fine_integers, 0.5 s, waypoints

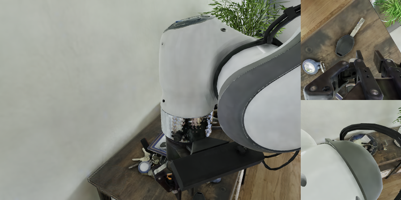R 520 169 61, 2 1 -100, 60 80 2, 25. Camera 400 420 427, 54 -71 -45, -82 -57 -8
51971,16883,6057,9954,29633,220,2541

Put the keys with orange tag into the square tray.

55538,13469,6834,1048,31425,-82,2503
